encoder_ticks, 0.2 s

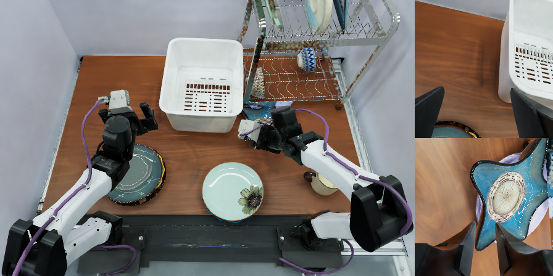R joints 23 76 44 -20 -6 -54, 310 -187 99, 52 34 -78, 85 -27 45, 27. L joints -19 58 30 15 -20 -17, 344 234 204, 98 2 -22, 7 -98 20, 88. Camera -160 19 971, 48 -1 -88, 0 -100 1
2312,2911,2548,1826,1982,1431,27,1827,2704,2388,2217,1818,1857,88

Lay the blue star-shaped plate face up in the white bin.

2311,2914,2550,1836,1979,1421,27,1827,2704,2388,2217,1818,1857,88
